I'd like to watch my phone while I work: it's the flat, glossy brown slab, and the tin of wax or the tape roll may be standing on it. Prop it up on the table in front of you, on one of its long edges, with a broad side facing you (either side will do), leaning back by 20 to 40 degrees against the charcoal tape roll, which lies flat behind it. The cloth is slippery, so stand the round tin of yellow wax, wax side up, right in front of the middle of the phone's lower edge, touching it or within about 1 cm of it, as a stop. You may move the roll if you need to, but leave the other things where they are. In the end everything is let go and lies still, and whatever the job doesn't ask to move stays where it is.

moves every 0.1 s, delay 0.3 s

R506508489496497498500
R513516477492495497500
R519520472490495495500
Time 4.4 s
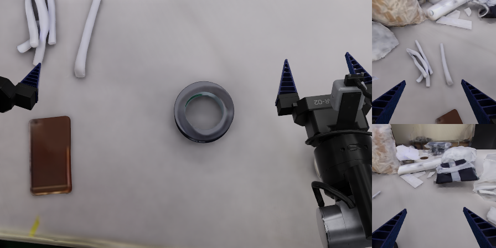C579 R553694318488526596599502512104e573685186 L422697319524558577595501469104e406683208

R511512483493497497500
R511512483493496497500
R513515477492494497500
R519519472490494495500
R511512483494497497500
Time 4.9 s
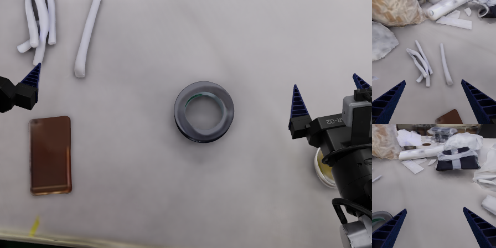C579 R557700308482539590598500520104e585678181 L422697319524558577595501469104e406683208

R511512483494496497500
R514516477492494497500
R520520472490494495500
R512513483493497497500
R512512483493497497500
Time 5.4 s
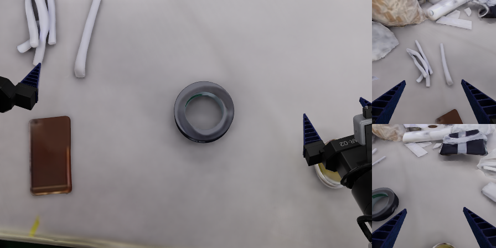C579 R563708297476552582596499529104e597666177 L422697319524558577595501469104e406683208

R514516476491495497500
R519521472490494495500
R512513483494497497500
R511513483494497498500
R512516479493495497500
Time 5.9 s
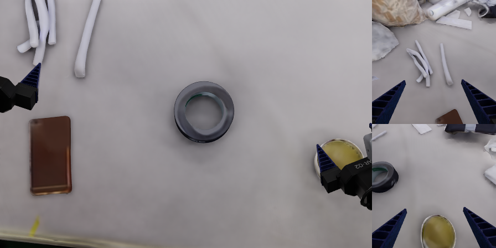C579 R570716286472565571593498538104e607651176 L422697319524558577595501469104e406683208

R515519478492496496500
R510514485494497498500
R507513489496498499500
R506513491497498499500
R504512492497498499500
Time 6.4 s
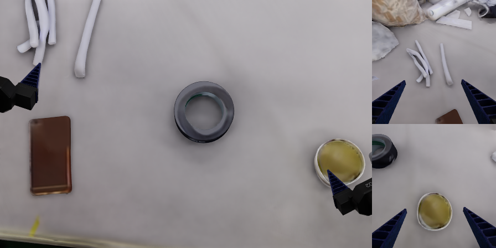C579 R576723276471574561590499544104e612641178 L422697319524558577595501469104e406683208

R504510494
R502507496498499499500
R502507496
R502506497
R503507496499499499500
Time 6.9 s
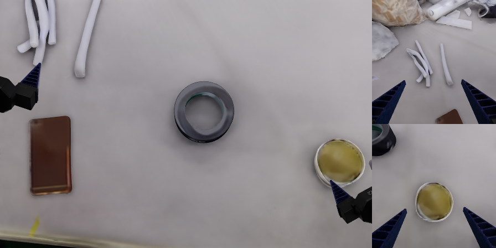C579 R578729272470577556588500547104e614638180 L422697319524558577595501469104e406683208

R502506496
R501503498
hold
hold
hold
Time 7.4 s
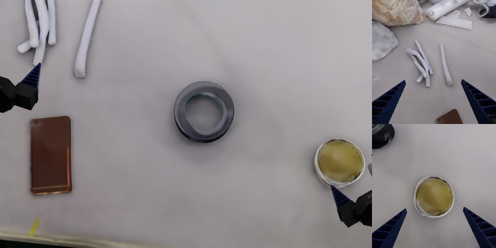C579 R579731271471579554588500548104e614638180 L422697319524558577595501469104e406683208

R499503501
R498505503
R497506504
R497506504
R498506504
R498506504
R498506503
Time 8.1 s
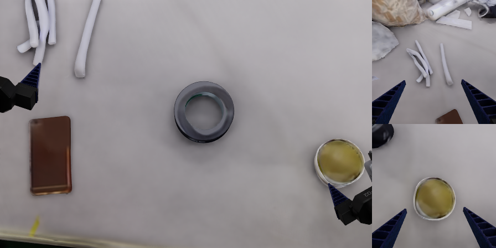C579 R578733272470579554587499548104e613641181 L422697319524558577595501469104e406683208

R498505503
R498505503
R498506504
R498506504
R498506504
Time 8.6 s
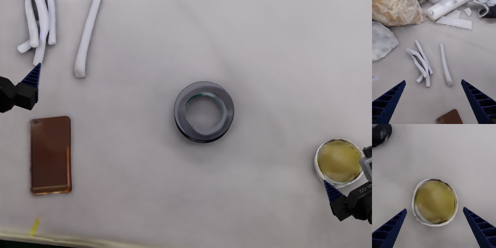C579 R577736274470578554587499548104e612645182 L422697319524558577595501469104e406683208

R498506504
R498506504
R498506504
R498506504
R498506504
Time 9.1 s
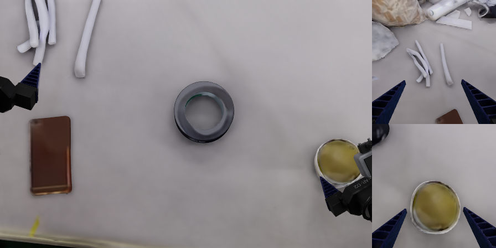C579 R576739275470578554588500548104e612649183 L422697319524558577595501469104e406683208

R498506504
R497506504
R498506504
R499503503499500500477
R500501501499500500477
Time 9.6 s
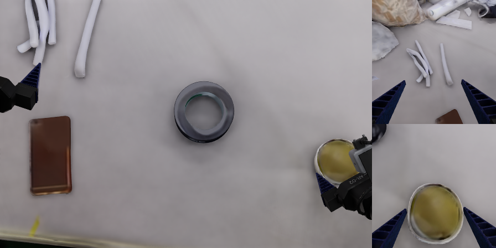C579 R575742277470579554588500548104e610652185 L422697319524558577595501469104e406683208

R500500500500500500487
R500500500500500500486
R500500500500500500486
hold
hold
